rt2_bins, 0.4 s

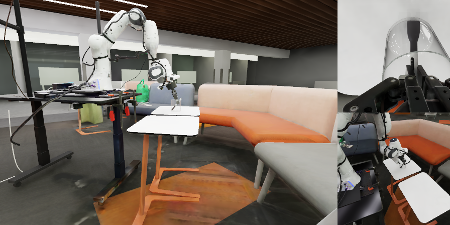R 551 145 68, 33 8 -94, -23 97 0, 10. Camera 859 -1233 256, -26 95 -19, 96 27 0

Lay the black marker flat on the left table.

0 130 128 166 128 128 128 255
